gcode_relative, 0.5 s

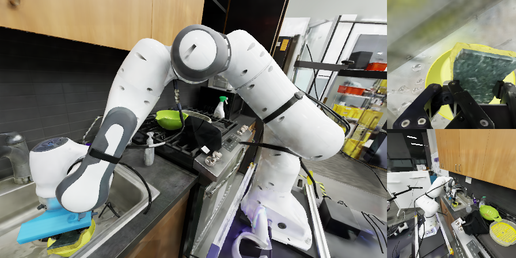R 507 371 46, 0 1 -100, 59 81 1, 48. Camera 64 504 607, 41 -83 -37, -86 -49 14

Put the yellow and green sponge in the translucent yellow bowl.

G91 G1 X-0.4 Y-0.1 Z0.0 A0.1 B-0.1 C0.0 S80.4
